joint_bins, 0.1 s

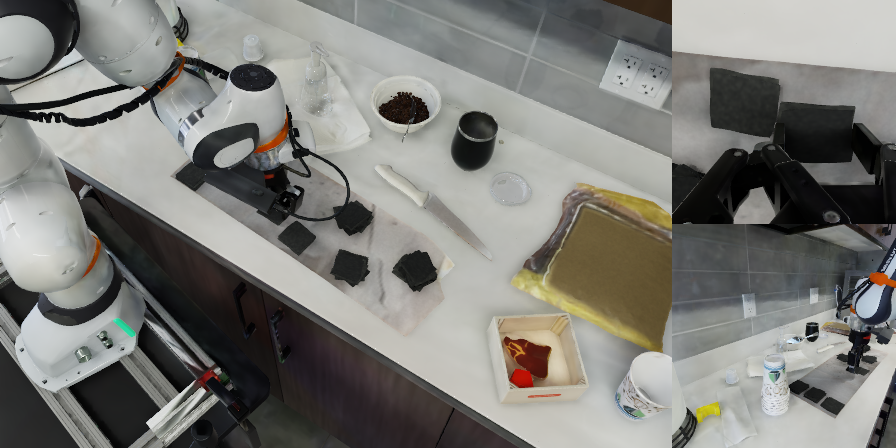R joints -17 -1 9 -163 0 162 -23, 363 -52 43, 1 0 -100, -24 97 0, 53. Camera -50 -661 1043, 39 41 -82, 72 -69 0

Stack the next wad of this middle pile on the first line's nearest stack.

129 125 129 128 129 125 131 36
